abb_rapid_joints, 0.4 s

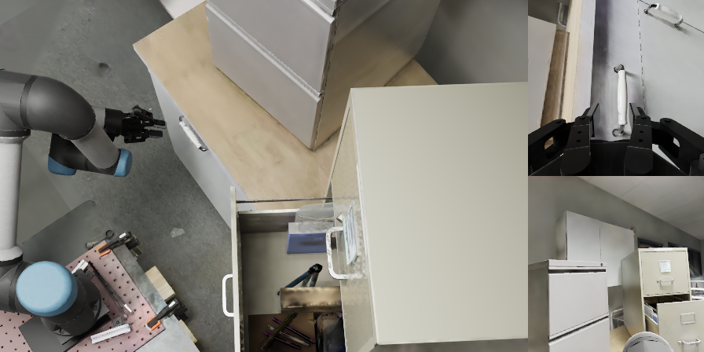R joints -137 -36 119 -201 -153 135, 448 300 -32, 76 -51 -41, -47 1 -88, 34. Camera 196 -540 1645, 22 30 -93, 80 -60 0
MoveAbsJ [-137.1,-35.5,118.8,-200.6,-152.8,135.1], vmax, fine, tool0;
g_MoveTo 33.8;

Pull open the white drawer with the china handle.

MoveAbsJ [-139.7,-30.4,115.0,-206.7,-152.2,130.7], vmax, fine, tool0;
g_MoveTo 33.7;
